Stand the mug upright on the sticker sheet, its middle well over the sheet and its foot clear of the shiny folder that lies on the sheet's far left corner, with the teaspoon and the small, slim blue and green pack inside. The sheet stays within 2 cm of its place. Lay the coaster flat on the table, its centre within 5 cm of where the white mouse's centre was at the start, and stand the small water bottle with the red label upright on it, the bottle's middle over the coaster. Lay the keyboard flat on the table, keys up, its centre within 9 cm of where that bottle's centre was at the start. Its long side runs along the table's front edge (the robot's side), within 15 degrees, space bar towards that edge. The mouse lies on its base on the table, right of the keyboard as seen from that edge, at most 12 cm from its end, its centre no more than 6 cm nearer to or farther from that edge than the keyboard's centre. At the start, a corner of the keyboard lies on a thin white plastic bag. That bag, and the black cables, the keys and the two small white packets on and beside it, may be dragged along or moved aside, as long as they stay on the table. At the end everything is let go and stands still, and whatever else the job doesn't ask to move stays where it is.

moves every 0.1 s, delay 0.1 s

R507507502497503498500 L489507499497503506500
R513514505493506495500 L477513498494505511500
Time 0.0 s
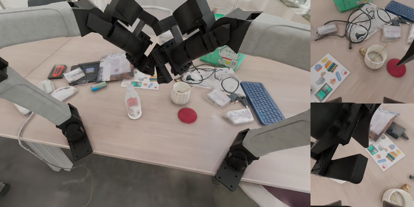C550 R508583350446570546566502575074 L492585363559570540556500417074

R525531513487511492500 L457521507489506519500
R536547521481517488500 L440530513484506526500
R541565523477519487495 L426539519480506533500
R540574518474518487495 L418546519476506537500
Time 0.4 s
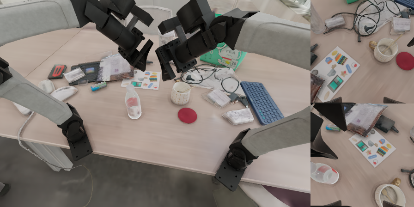C550 R514589357455575548575503566072 L480586370551577538557503418074

R532565506478513490466 L415549518474507538500
R524556498480509492470 L415547518474507537500
R514538491486505495480 L418546519475507534492
R507526489489502497500 L419545521476506534492
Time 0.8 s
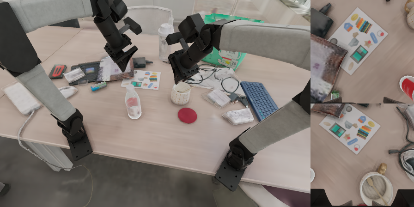C550 R524603364470586542585504553033 L456598383522595521558504419071

R504521487491501498505 L425543521477505531494
R504520487491501498500 L430541520479504529500
R505520488491501498500 L449532512482503521489
R505520488491501498500 L464524505485502515495
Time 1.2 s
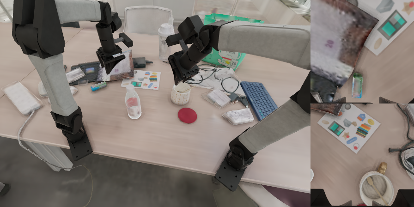C550 R524604364470586541585505552035 L436611393496600503558505419059

R505518489492501498500 L480513498489502509500
R504513492494501498500 L488507493491502506505
R502506494497500499500 L491505490492502504500
R501502497 L492506490492502504500
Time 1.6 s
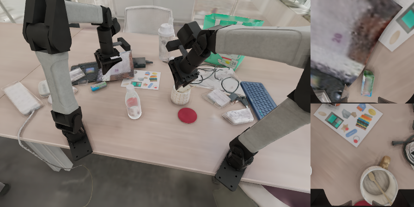C550 R525608362472589536586507551035 L431614396490599499557505418054

R501500498 L492506490492501504500
L492506490492501504500
L494506491493501503500
L495504494495501502500
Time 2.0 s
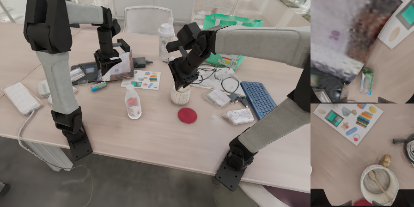C550 R525609361472589535586507551035 L429615394487599495557503418054

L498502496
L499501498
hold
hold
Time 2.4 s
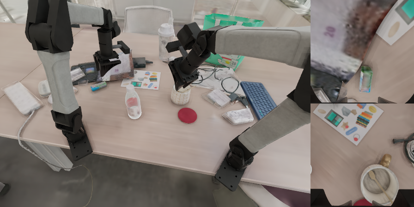C550 R525609361472590535586507551035 L429615393486599493556502417054

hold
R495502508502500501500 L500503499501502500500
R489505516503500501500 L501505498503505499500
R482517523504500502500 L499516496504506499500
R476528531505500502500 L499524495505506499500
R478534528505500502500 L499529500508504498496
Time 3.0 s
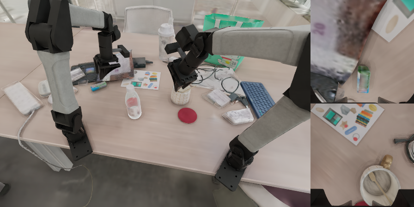C550 R524612363473590534586507551035 L427619390485598488553498415054

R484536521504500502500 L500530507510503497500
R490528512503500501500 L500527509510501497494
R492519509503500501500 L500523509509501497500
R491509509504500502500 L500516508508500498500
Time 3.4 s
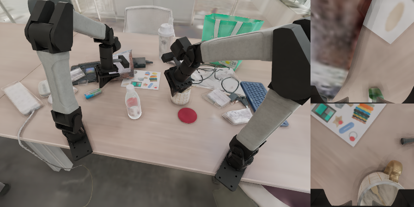C550 R522623365474591532586507551035 L426629386484598487551497414046

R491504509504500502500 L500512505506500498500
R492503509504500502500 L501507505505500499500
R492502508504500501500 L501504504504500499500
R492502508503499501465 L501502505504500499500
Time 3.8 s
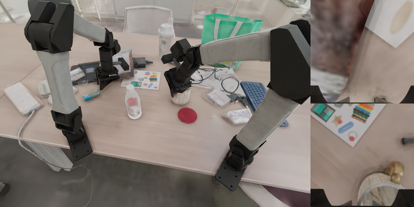C550 R522624366473591532586507551035 L425632386484598489551498414045

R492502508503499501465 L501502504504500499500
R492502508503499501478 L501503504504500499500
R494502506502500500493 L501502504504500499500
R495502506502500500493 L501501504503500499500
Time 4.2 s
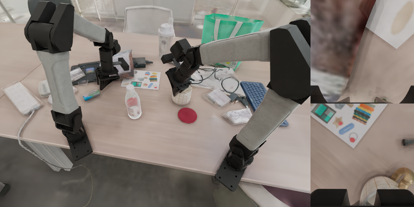C550 R521624366472590533586508551008 L425633387485598490551499414045

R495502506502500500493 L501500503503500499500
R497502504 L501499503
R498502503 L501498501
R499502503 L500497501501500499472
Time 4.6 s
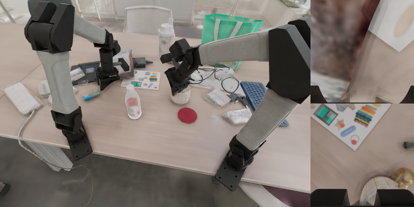C550 R520624367472590534585508551008 L425634387485598491551500414045

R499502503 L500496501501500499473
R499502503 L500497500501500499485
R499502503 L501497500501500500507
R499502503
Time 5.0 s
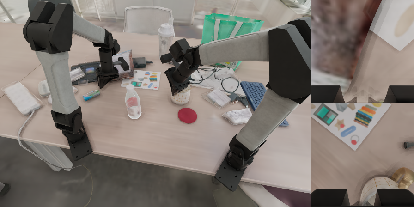C550 R520624367472590534585508551008 L425633388485599493551501414018

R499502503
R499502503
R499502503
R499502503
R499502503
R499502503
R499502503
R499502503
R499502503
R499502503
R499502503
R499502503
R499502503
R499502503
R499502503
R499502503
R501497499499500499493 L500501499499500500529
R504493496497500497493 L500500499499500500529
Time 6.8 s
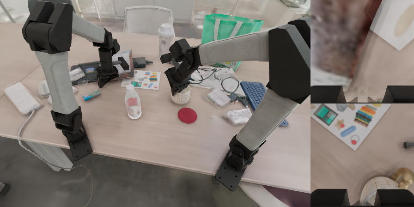C550 R520624367472590534585508551008 L425633388485599493551502414030

R498481500497499497493 L500500498499500500516
R492470504497497497493 L499500498
R475463517498494498493 L499495496498500500500
R461459531500492500493 L500490494497500500500
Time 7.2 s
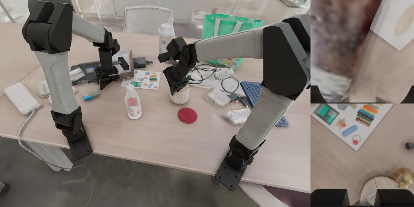C550 R518623368474592530585508552008 L425633388485599493551502414046

R447467543501489501493 L502478493496499501500
R443477545500487500493 L503466493496498501500
R444488543500486499493 L503454492499493500500
R446494540500486500493 L503448490502489499500
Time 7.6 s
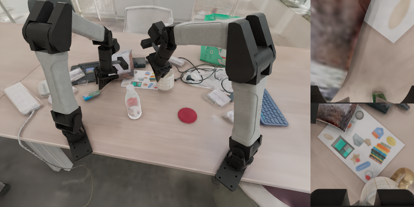C550 R499617384470591530580507559008 L425629386484598489553499415046

R458500532501489501493 L499455481503485498506
R467503527503491502493 L496465475503482498506
R485504513502494502493 L494480475501484498506
R495502506502495501493 L493492476499487498500
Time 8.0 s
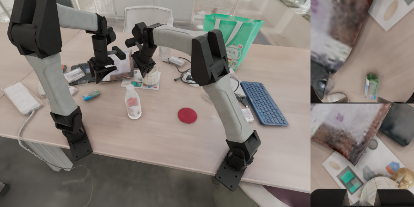C550 R483623397467590529575507566008 L424616382485599494563504422053

R501499500501496501493 L495499481496492499500
R502501498500496500493 L499500488496496498500
R502501498500497500493 L502499494498498498500
R502500498500497500493 L502498495498499498500
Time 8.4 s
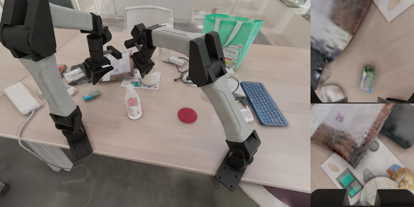C550 R482624397467590528575507566008 L422616378485599492569504427053

R502500498500497500493 L502499495498499498500
R502500498500497500493 L502498495498499498500
R502500498500497500493 L502499496498499498500
R502500498500497500493 L501499496
R502500498500497500493 L501499498
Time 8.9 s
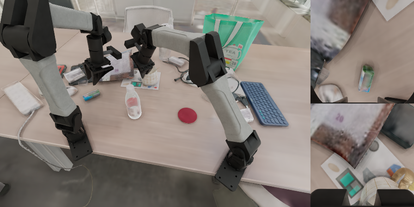C550 R482624397467590528575507566008 L423615377486599490569503428053

R502500498500497500493
R502500498500497500493
R502500498500497500493
R502500498500497500493
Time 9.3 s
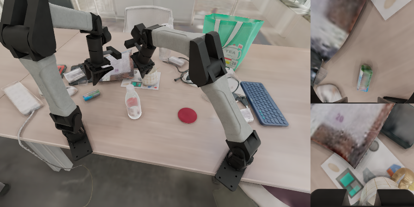C550 R482624397467590528575507566008 L423615377487599490569502428053

R502500498500497500529 L502508505503507499500
R502500498500497500529 L504516508505513499500
R502500498500497500526 L504532506506516499500
R502496497500497500500 L505543508507516499500
R504488496499498501500 L503545508506512499500
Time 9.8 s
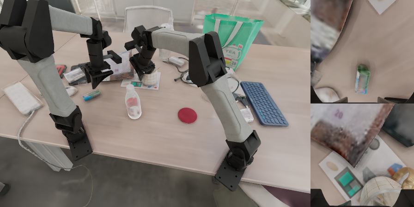C550 R483626397467590528574506567038 L422620373487598489564500424053

R507483493499498500500 L500541510506507500500
R513469488 L500530512505505500500
R520456483 L499523511503504500500
R527440481 L500517510502504501500
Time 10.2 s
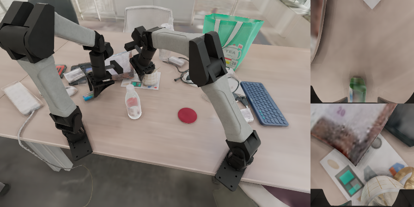C550 R484626395467591526572507569037 L422630371487599491560500420053

R531429482501500503500 L500514508501503501500
R544437483502501504500 L499512506500503501500
R559452485501502504500 L499511506500503501500
R577473486499504502507 L499511505500503501500
